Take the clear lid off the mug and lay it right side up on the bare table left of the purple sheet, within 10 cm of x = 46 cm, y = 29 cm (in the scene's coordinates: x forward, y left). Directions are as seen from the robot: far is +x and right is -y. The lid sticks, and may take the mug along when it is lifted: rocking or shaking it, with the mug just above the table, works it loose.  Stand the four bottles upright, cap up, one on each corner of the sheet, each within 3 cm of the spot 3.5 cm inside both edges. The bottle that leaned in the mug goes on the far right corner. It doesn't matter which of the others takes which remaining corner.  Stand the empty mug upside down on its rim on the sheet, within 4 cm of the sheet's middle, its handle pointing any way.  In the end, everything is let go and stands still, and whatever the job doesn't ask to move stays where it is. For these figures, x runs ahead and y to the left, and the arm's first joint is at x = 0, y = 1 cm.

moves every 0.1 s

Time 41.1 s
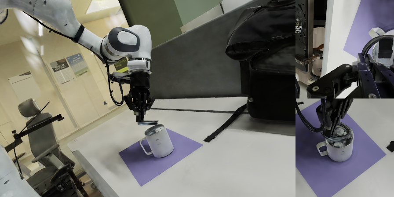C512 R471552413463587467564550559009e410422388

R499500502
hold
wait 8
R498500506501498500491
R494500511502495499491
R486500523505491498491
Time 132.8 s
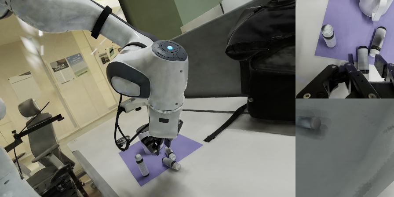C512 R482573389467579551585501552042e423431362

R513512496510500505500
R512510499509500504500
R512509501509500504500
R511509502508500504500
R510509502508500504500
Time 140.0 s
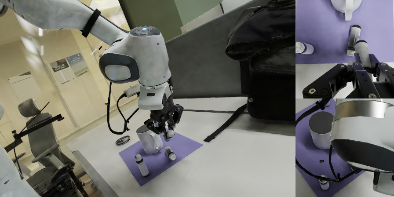C512 R491568399486592536593500536021e416424371

R511484510474511492490
R513485512474511492490
R516489512474511492490
R518492513474511492490
R520497514475511492490
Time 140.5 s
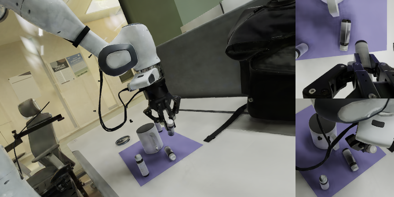C512 R495564404497600502597502525021e411422384

R523500515475511492490
R524508514475511493490
R524514512474511494490
R524520510473510495490
R524522508472510496490
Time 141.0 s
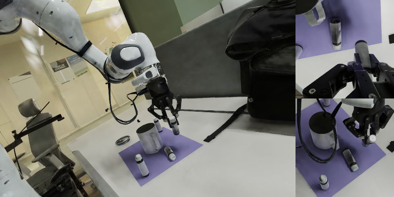C512 R499567410502596472599502513021e413427397

R523526506472510496490
R522526504473509496490
R520521503479507496490
R519518501483505496490
R517514500487504496490
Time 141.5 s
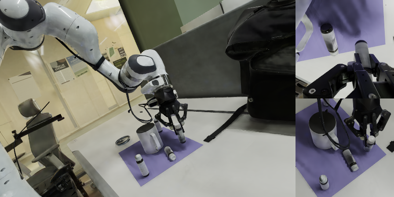C512 R501577411499586449600504504021e418441411

R515510499489503496490
R513507500491502496490
R512504501493501497490
R510503502494501497490
R510503502495500497490
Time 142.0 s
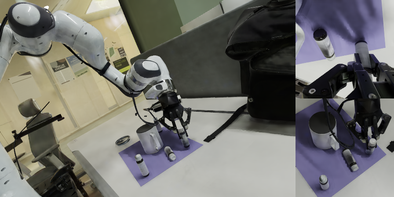C512 R503581410498583444600503501021e420446414

R509504502495500497490
R508503502496500497490
R508501502496500497490
R508499502496500497490
R508499502497500497490
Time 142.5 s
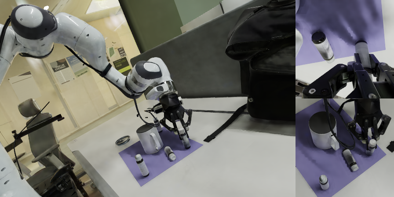C512 R503582411498582443600503501021e421448415

R508499502497500497490
R508499502497500497490
R506499502497500498490
R504499501498500498520
R502499501499500499520
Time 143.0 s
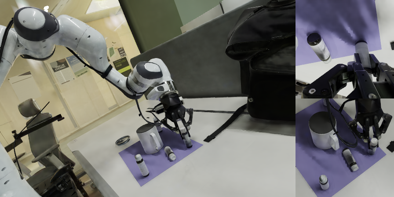C512 R505582411500580441600500501025e421450417

R501499500500500500520
R500499499500500500512
R499499499
R499499499
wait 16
R499493502
R499487504
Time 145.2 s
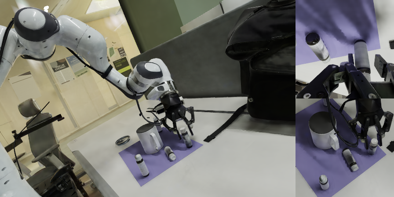C512 R505582411501580440600500501042e420449416

R499477508506499501500
R498469512512498501500
R495467513519497502500
R493469512526496502500
R489472509529496502500
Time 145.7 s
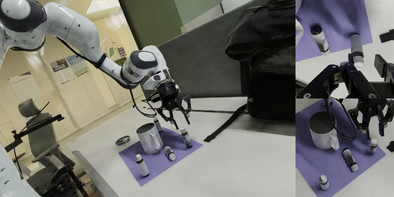C512 R506572414502588453600499503042e418439409

R486474506530496503500
R481478502530496503500
R477480500530496502500
R475487495530496502500
R474491491530496502500
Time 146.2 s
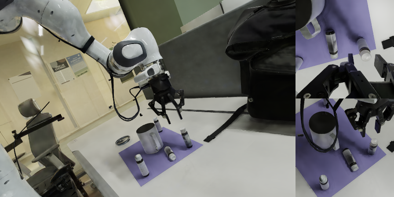C512 R500564414499599486600502507042e413426393

R475497488529496501500
R477502486528497501500
R480506486528497500500
R482509486527497500500
R485512486527497500500
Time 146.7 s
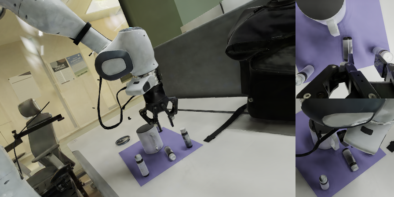C512 R491566409495597522599503512042e411421380

R488514486527498500500
R490516487527498501500
R493519490526498502500
R499517495520499501500
R503518498518499501500
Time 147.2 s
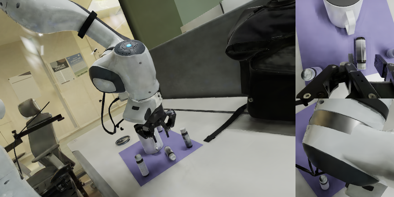C512 R484570403491587548599502516042e414423368

R506517503517499501500
R508516504517500501500
R510516502515501501500
R512513501511501500500
R513513502511501500500
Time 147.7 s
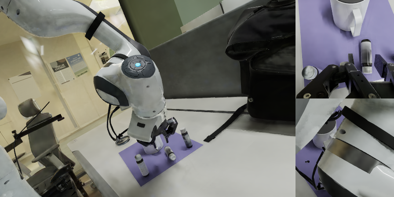C512 R482574402487579560598502519042e419427363

R513512503511501500500
R512513503512502500500
R512514502512502500500
R512512501509503500500
R513510501507503500500
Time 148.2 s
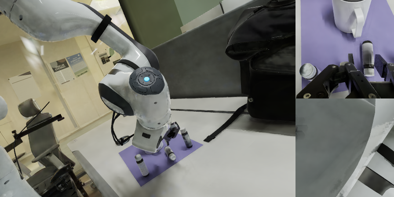C512 R481576402485573566598502521042e423431359

R514507502505503499500
R513505503504503499500
R513505503504503499500
R512505502504503499500
R510506501503502499500
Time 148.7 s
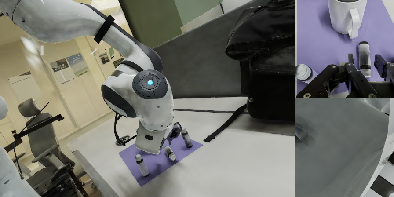C512 R483576403486571569598501519042e424432358

R506505499
R503504499
hold
hold
R499498500
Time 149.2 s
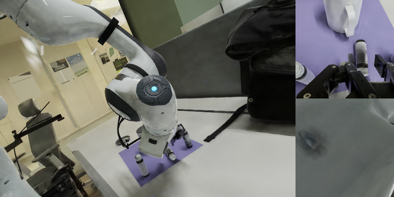C512 R485578403487570570598500518042e426434357

R499498500
R499498500
R499498500
R499498500
R499498500
R499498500
R499498500
R499500503502500501500
R498503506505500501500
R499509512511500502500
R501515515514501503500
R503518512513501502500
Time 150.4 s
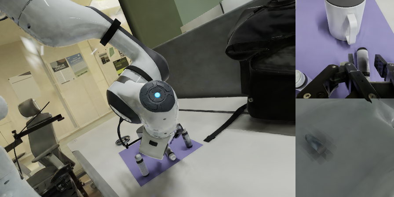C512 R483578407485564575598501519042e427436356

R505522508510501502500
R506522505507501501500
R507519505506501500500
R507517505505501500500
R506514504504501500500
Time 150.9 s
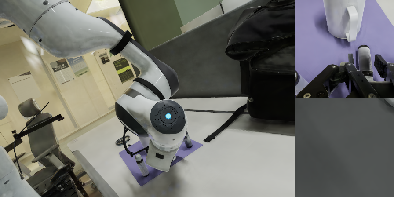C512 R484583408484559579598501519042e431443353

R505514503503501500500
R505514503503501500500
R504514502
R504512502
R504509501
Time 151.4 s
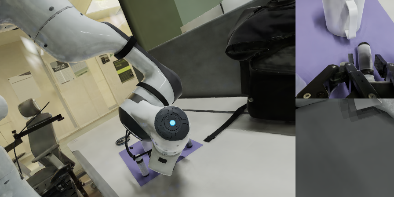C512 R484586409484558580598501519042e433445353

R504507501
R504506501
R503506501
R503506501
R502506501501501500460
R502505500501501500460
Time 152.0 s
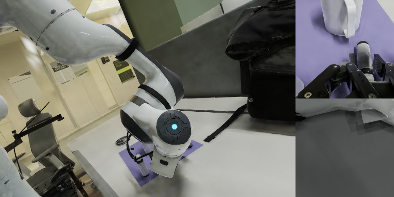C512 R485587409484557581598501519033e434447352

R502503500500501499462
R501501500500501499472
R501501500499500499478
R500501500499500500478
R500501500499500500478
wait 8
R500494498
R500487496
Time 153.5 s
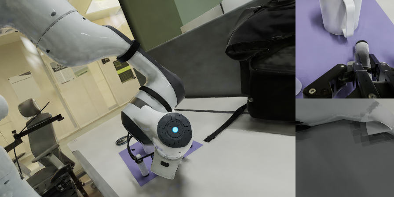C512 R485588409485557581598500518021e433447351

R501468491
R501449487
R489430485499500501490
R476417484498499502490
R472433487498499503490
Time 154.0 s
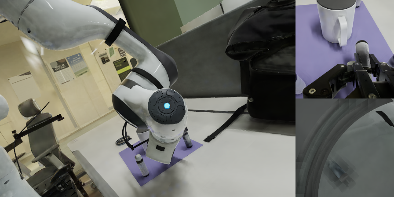C512 R487573406488558580598497517021e427437353

R459445493492497502490
R449457499485496501490
R441466505479494500490
R439471510474493498490
R440475514472493496490
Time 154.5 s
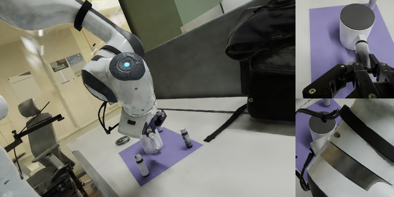C512 R475562407486572568597498522021e410421362

R441478515471494495490
R442482516471494495490
R444485516471494494490
R449489518471494493490
R452492519471495492490
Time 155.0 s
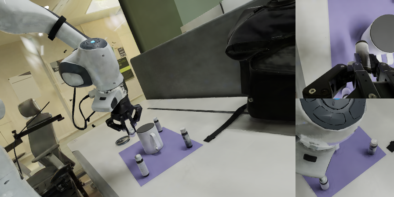C512 R458559417489592538595499531021e390411377

R456495522472495492490
R460498523473495491490
R465501525473496491490
R469504525473496490490
R473507527474496489490
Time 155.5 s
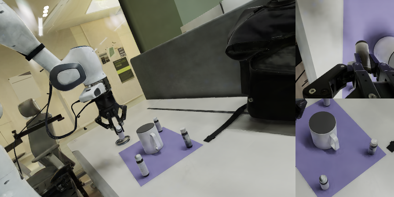C512 R445559429498600504592500540021e380409384

R476510529474496489490
R480515532474497489490
R484519535474497489490
R491523537474498489490e572528523
R496526538474498488490e575537535
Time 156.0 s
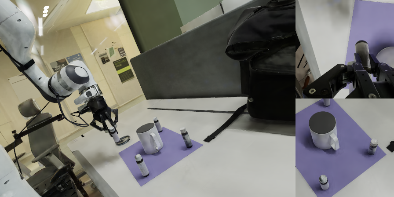C512 R435564441515595474588499548021e389413389

R501531534476499489490
R506533528479499490490
R510533520482499491490
R514525510487500493490e526533539
R515521505490501493490e514526533
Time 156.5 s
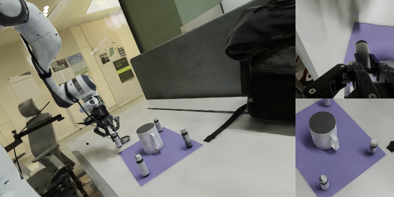C512 R431575452524587456586502551021e406425403

R517515501491501493490
R516511499492500493490
R515509498493500493490
R515507497494500494490e496510518
R515506496495500494490e493508517
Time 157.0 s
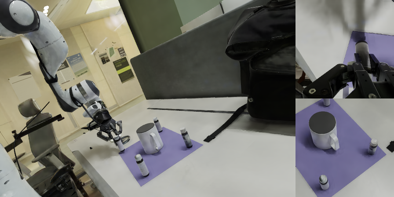C512 R432580453527583452586502551021e407431410

R515505496496500495490
R511505498497501496490
R510505497498502497490
R510503497498502497490e495504509
R511502496498502497490e494502508
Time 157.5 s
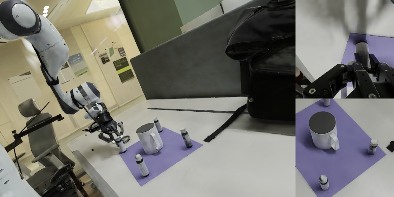C512 R433582453529582450585501552021e405432414

R510502496498502498490
R509502496
R509502496
R509502496
R509501496499501499520
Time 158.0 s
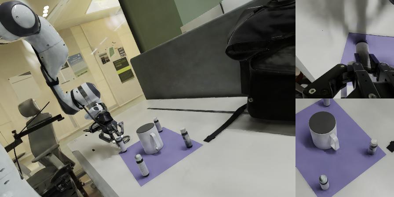C512 R434582453530581449586500551021e404432415

R508501496499501499520
R505501496499500500520
R502500498499500500512
hold
R499497502
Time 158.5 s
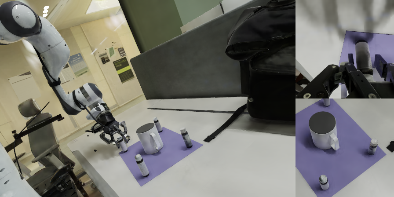C512 R435583452529581449587500550042e405433415

R500497501
R500497500
R500498499
R500498499
R500498499
R500498499
R500498499
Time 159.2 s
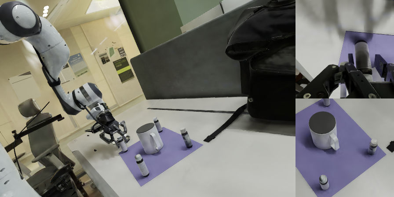C512 R435583452530581449586500551042e404433416

hold
hold
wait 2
R499493502
R498487504
R494470511
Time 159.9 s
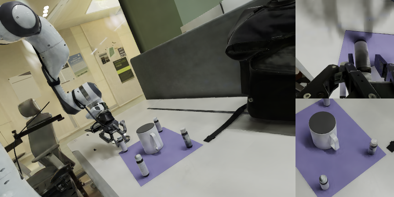C512 R435581453530580448586500551042e403432415

R490454516e471475489
R488441517e463469484
R488433516
R491443511
R493456506
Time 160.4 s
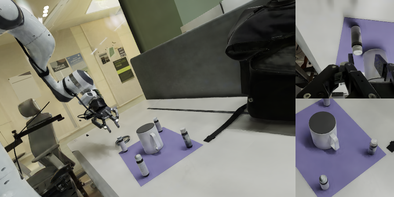C512 R432562460530580449586500551042e394424411

R495475501
R497490497
R497498496
R496501495
R496501496
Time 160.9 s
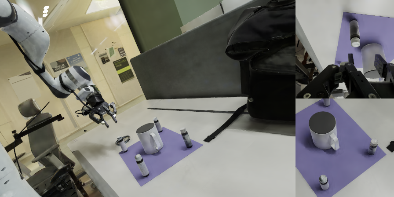C512 R432557461531580449586500551042e392421409

R497501496
R498500497
R499499498
hold
hold
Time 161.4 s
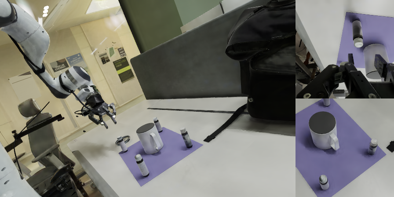C512 R431558460529580448586501550042e392421409

hold
hold
hold
hold
hold
R500502501
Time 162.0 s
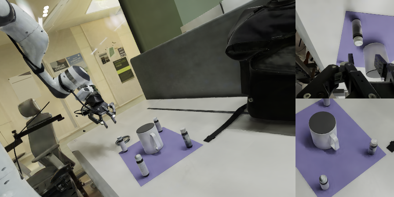C512 R431557459530580448586500551042e391421409

hold
hold
hold
hold
hold
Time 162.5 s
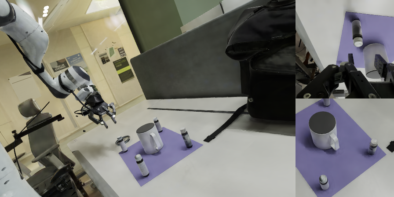C512 R431557460530580449586500551042e391421409

hold
hold
hold
hold
hold
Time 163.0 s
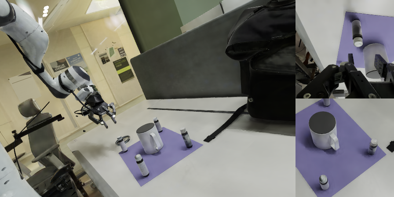C512 R431557460530580449586500551042e391421409

done
